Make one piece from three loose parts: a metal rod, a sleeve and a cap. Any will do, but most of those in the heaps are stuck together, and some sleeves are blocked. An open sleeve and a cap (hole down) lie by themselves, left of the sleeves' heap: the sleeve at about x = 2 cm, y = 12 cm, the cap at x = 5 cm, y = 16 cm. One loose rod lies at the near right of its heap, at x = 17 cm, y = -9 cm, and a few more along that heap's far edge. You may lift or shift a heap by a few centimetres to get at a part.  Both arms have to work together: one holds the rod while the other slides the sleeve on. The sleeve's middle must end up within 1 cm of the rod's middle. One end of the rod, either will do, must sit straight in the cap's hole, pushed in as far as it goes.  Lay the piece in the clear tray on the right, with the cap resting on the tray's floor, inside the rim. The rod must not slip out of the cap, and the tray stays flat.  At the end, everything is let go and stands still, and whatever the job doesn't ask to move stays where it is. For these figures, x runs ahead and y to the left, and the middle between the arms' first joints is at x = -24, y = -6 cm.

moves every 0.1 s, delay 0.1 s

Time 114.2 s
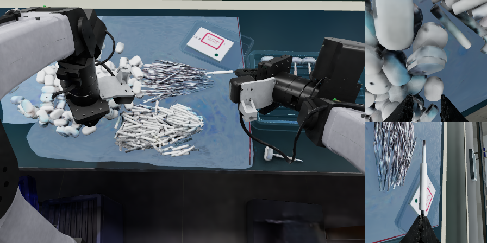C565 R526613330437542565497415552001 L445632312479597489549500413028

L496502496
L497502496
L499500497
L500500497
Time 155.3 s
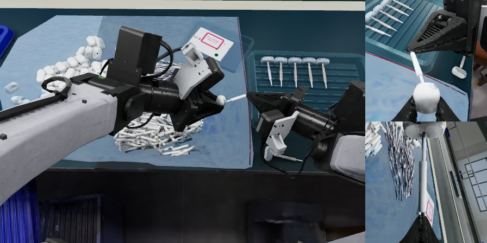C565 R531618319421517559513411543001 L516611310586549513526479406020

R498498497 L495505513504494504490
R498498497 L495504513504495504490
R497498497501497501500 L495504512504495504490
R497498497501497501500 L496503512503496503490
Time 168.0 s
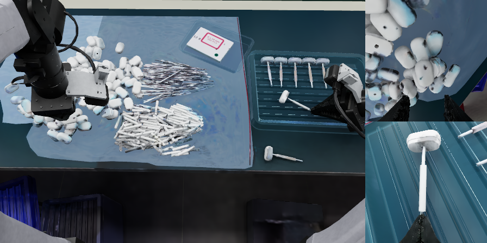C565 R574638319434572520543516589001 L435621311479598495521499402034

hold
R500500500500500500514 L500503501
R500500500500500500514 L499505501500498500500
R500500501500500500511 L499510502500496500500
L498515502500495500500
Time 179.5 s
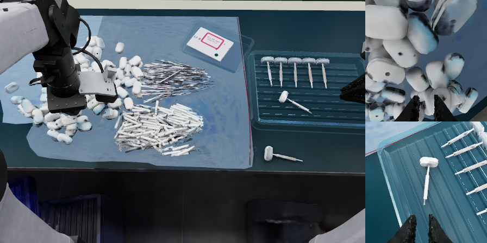C565 R580617318435573521544513589014 L437629316480598494527499404016

R495496495497500503500 L500500500500500500500
R495496495497500503500 L500500500
R495496495497500503500
R495496495497500503500
R495496495497500503500
R495496495497500503500
R495496495497500503500
R495496495497500503500
R495496494497500503500
R495496494497500502500
R495496494497500502500
R495496494497500502500
R496496494497500502500
R496496494497500503500
R496496494497500502500
R495496494497500503500
R495496494497500503500
R495496495497500503500
R495496494497500503500
R495496494497500503500
R495496494497500503500
R495496494497500503500
R495496494497500503500
R495496494497500503500
R495496495497500503500
R495496495497500503500
R495496494497500503500
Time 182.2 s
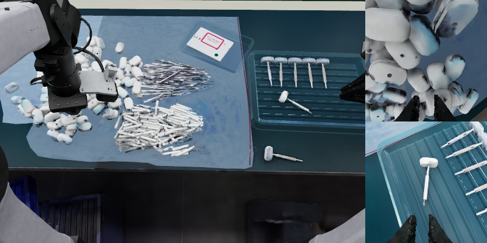C565 R580617319435573521544512589014 L437629316480598494527500404016

R494497494496500503500
R494497494496500503500
R494497494496500503500 L498498496
R494497494496500503500 L497496494
R494497494496500503500 L495494489500501500530
R494497494496500503500 L493491486500501500530
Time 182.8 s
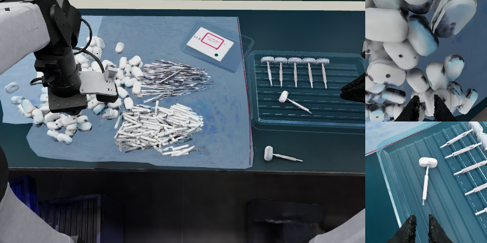C565 R580616319436573521544512589014 L437629316480598493527499404023

R494497494496500503500 L490491484501502500517
R494497494496500503500 L489489487503503500500
R494497493496500503500 L492490491503503500500
R495497493496500503500 L494491497504503500500
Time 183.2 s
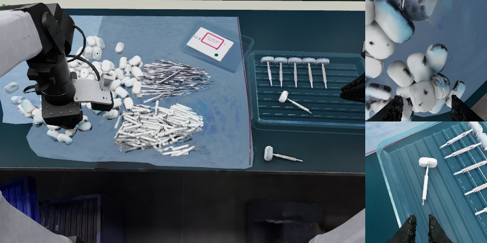C565 R580616319436573522544512589014 L435629311480598491525496403046

R495497493496500503500 L496493502504502500500
R495497493496500503500 L497495502504501500500
R494497493496500503500 L497497504505500500500
R494497493496500503500 L497500504505499501500
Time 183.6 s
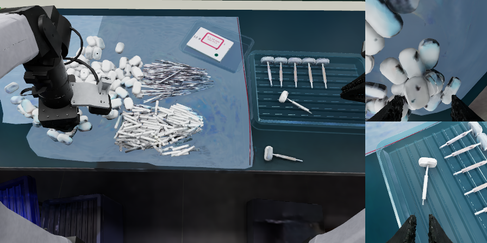C565 R580616319436573522544512589014 L434629309480598491522495403046

R494497493496500503500 L497499505505499501500
R494497493496500503500 L497500506505499501500
R494497493496500503500 L497501506505499501500
R494498493496500503500 L497501506505499501500
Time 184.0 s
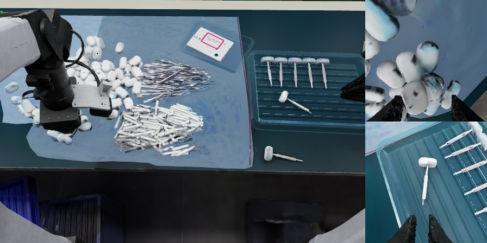C565 R580616319436573522544512589014 L434630309480598491522496403046

R495497493496500503500 L497501505505499501500
R495497493496500503500 L497502506505499501500
R494497493496500503500 L497500506504499501500
R494497493496500503500 L497498506504499500500
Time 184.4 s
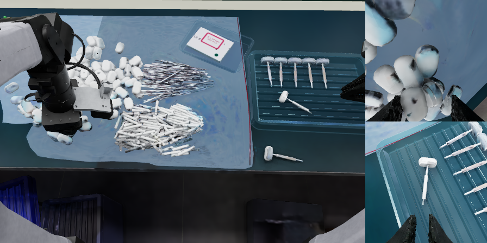C565 R580616319436573522544512589014 L435632309480598492522496403046

R494498493496500503500 L497497506504499500500
R495497493496500503500 L497497506504499500500
R494497493496500503500 L497497506504499501500
R494497493496500503500 L497497506504499501500
R494497493496500503500 L497497505503499500500
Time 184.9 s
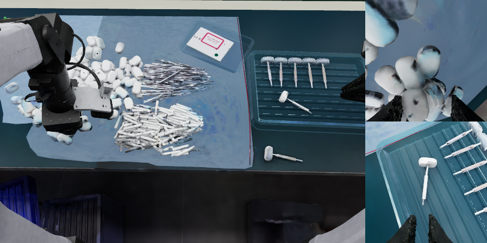C565 R580616319436574522544512589014 L434632309480598493522497403046

R495497493496500503500 L497497503
R495497493497500503500 L498497502
R494497494497500503500 L500497502
R494497494497500503500 L501497502
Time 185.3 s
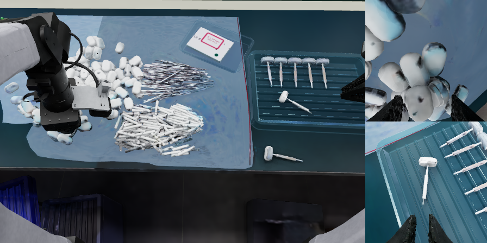C565 R580616319436574521544512589014 L433632310480598494524498403046

R494497494497500503500 L501497502
R494497494497500503500 L501498501
R494497494497500503500 L501499501
R494497494497500503500
R494497494497500503500
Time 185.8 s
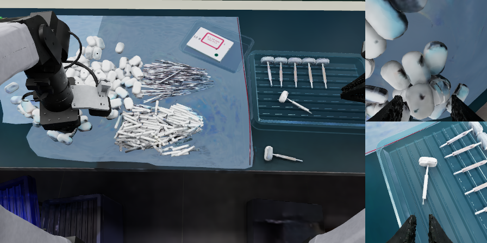C565 R580616319436574521544512589014 L433632310480598494524499403046

R494497494497500503500
R495497494497500503500
R495496495497500503500
R495496495497500503500
